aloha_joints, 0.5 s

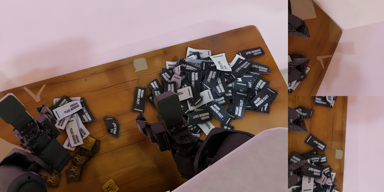R joints 15 0 27 -133 -20 67 -36, 379 -38 102, 69 7 -72, 10 -99 0, 63. L joints 4 24 -6 -121 69 42 70, 455 296 113, 62 32 -71, 45 -89 0, 46. Camera 154 57 890, 33 -10 -94, -29 -96 0
[0.076, 0.423, -0.110, -2.107, 1.197, 0.738, 1.217, 0.50, 0.254, -0.003, 0.465, -2.323, -0.344, 1.163, -0.637, 0.68]

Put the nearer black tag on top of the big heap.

[0.081, 0.423, -0.102, -2.107, 1.203, 0.736, 1.212, 0.50, 0.130, 0.000, 0.603, -2.093, -0.538, 0.992, -0.897, 0.62]
